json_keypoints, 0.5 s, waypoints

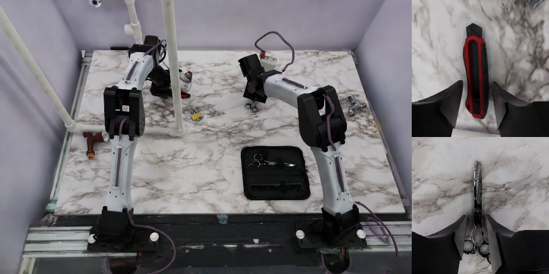R 524 -137 18, 61 -24 -76, -36 -93 0, 32. L 547 195 23, 12 -47 -88, -93 25 -26, 47. Camera -193 82 942, 50 -2 -86, -2 -100 1
{"right": {"points": [451.0, -108.4, 108.8, 533.7, -112.8, 18.1, 514.7, -161.6, 18.3]}, "left": {"points": [533.1, 251.2, 128.4, 516.1, 203.5, 14.6, 578.4, 186.5, 32.1]}}

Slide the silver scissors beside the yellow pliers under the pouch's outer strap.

{"right": {"points": [451.0, -108.4, 108.8, 533.6, -113.0, 18.1, 514.8, -161.3, 18.3]}, "left": {"points": [533.4, 251.4, 126.8, 515.3, 204.3, 12.8, 578.1, 186.5, 30.2]}}
